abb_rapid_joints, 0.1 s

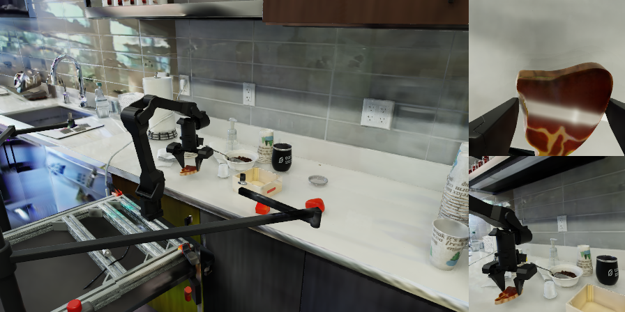R joints 13 79 59 -70 0 -11, 217 49 60, 1 0 -100, 40 -92 0, 62. Camera -508 -985 616, 63 68 -38, 73 -68 0
MoveAbsJ [13.1,79.3,59.4,-69.8,0.3,-10.6], vmax, fine, tool0;
g_MoveTo 61.6;

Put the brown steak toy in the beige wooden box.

MoveAbsJ [5.5,86.3,69.4,-72.6,0.3,-8.3], vmax, fine, tool0;
g_MoveTo 56.7;
